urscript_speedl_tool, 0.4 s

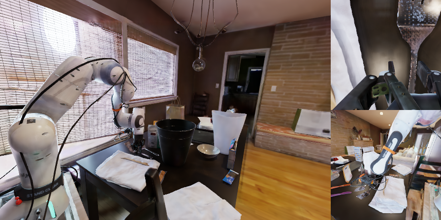R -192 529 946, -1 100 -1, 52 1 85, 40. Camera 549, 1 20 98, 100 -3 0

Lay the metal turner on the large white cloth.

speedl(in_tool([0.001, -0.002, 0.003, 0.00, 0.01, 0.00]), a=5)
rq_move(255)
